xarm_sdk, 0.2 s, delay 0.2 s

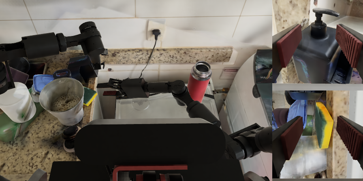R 557 172 68, 27 90 -36, -2 -37 -93, 50. L 696 201 110, 45 7 -89, -88 -11 -46, 51. Camera -152 12 941, 63 1 -78, -1 -100 -2
right.set_servo_cartesian([556.5, 171.8, 68.3, -111.0, -4.8, -14.9])
right.set_gripper_position(499)
left.set_servo_cartesian([696.4, 201.4, 109.9, -152.9, 0.7, -82.7])
left.set_gripper_position(505)

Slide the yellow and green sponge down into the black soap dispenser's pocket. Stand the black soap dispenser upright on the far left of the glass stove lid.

right.set_servo_cartesian([566.5, 190.9, 39.4, -102.4, -3.8, -15.6])
right.set_gripper_position(518)
left.set_servo_cartesian([712.5, 206.7, 76.7, -153.0, 0.7, -82.6])
left.set_gripper_position(541)
